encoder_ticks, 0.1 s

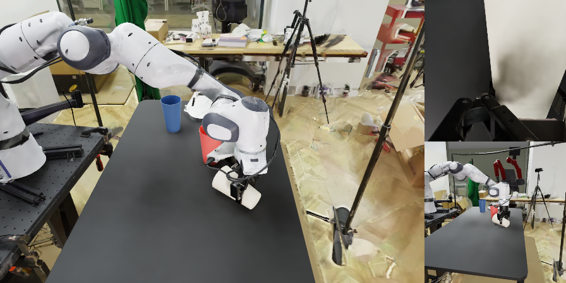R joints 20 70 -29 -63 36 125 18, 759 27 29, 0 0 -100, 52 85 0, 66. Camera 744 -618 717, -12 79 -60, 99 15 1
2275,2840,1717,1329,2454,3468,2253,66

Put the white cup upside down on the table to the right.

2276,2849,1713,1336,2454,3467,2261,26
